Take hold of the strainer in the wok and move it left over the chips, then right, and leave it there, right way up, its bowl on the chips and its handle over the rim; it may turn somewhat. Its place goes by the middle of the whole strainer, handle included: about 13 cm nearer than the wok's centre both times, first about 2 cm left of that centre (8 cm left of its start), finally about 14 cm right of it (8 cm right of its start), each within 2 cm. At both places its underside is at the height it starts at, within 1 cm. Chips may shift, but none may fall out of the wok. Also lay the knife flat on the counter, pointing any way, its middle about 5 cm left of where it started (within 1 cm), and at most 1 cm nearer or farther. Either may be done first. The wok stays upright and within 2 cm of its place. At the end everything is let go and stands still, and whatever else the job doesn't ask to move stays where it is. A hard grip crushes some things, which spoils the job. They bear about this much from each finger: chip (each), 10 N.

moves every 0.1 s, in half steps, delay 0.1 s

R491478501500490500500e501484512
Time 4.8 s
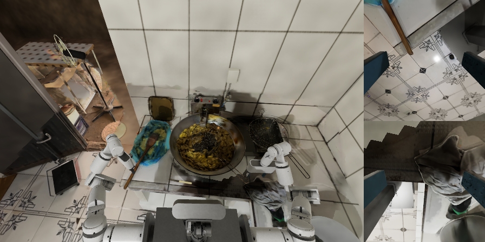C548 R617789379501600502600499495095e645747335 L405767384503600496575495434094e370731350

R479430498498468501500e506446535 L497498502
R476396495498456501500e508418549 L497498502
R487416492499466498500e507430537
R496464495499486498500e503468515
R502496496
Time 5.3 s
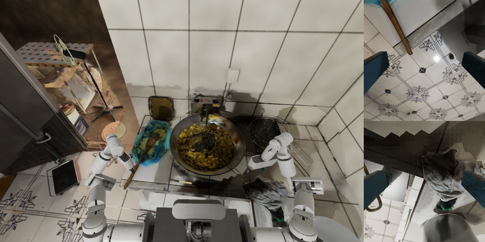C548 R612770379499600503597500522095e646736341 L405767384503600496575495434094e370731350

R502504496
R503504498
R502504496
R502504496
R502504499
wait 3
R452502495500480500500e470502517
R367502483498444501500e414500542
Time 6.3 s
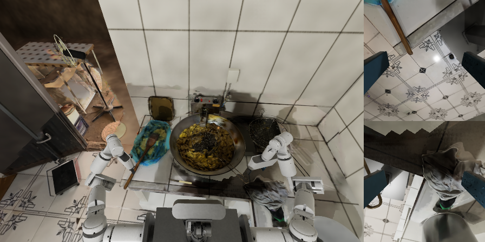C548 R609771377500600501596500528095e643736343 L405767384503600496575495434094e370731350

R355500476497438500500e404498542
R429496490500470500500e451496521
R484498499500494500500
hold
hold
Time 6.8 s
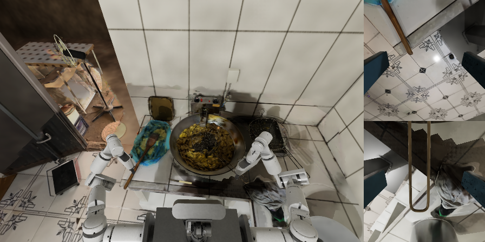C548 R590771374499600500585500553095e632736348 L405767384503600496575495434094e370731350

hold
R504500492500500500492
R507502483500500500492
R503502488
R503508493500500500490e534480495
R504514495500500500491e541476492
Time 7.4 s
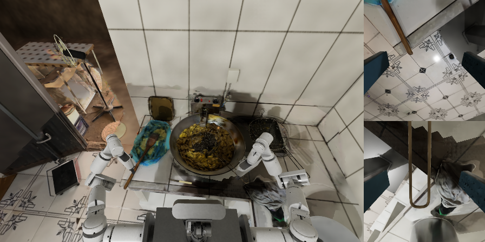C548 R591772372500600500585500553083e634736347 L405767384503600496575495434094e370731350

R505514496
R500514497500500500490
R500514497500500500490e525486494
R502512499e531476495
R503508498
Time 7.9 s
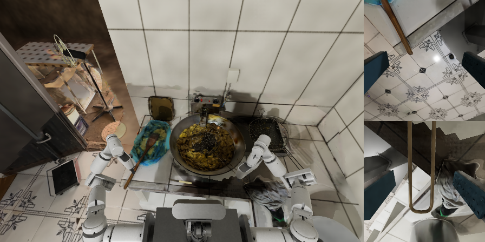C548 R591775371500600500584500554072e641732346 L405767384503600496575495434094e370731350

R502508499500500500491
R500510500500500500491e519482496
R500510500e523474498
R503506500
R502506499
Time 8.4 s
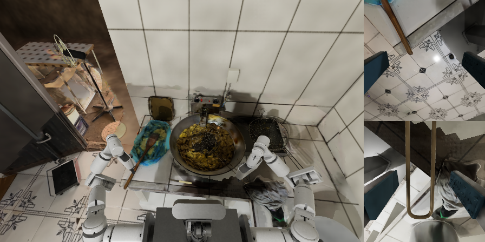C548 R591778371500600500584500554064e645729345 L405767384503600496575495434094e370731350

R500506500
R500504500e512482499
R500504500500500500491e514478499
R501504502500500500491
R500504500
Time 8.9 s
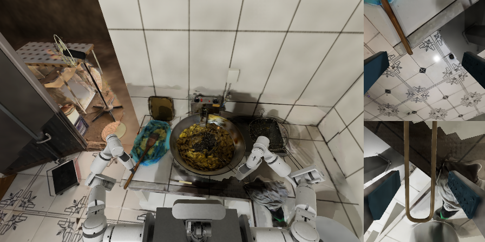C548 R591779371500600500584500554056e647727344 L405767384503600496575495434094e370731350

R500504500
R500506500
R500506500e509488499
R500504500e509486499
R502504499
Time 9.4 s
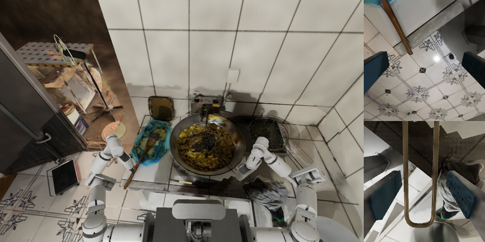C548 R591780371500600500584500554056e648726344 L405767384503600496575495434094e370731350

R500504500
R500504500
R500504500
hold
hold
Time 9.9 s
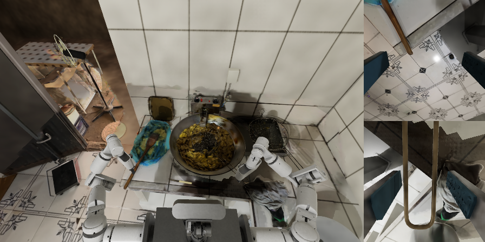C548 R591781371499600500584500554056e648726344 L405767384503600496575495434094e370731350

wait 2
R500500500500500500460
R500500500500500500460
R500500500500500500460
R500500500500500500468
R500500500500500500468
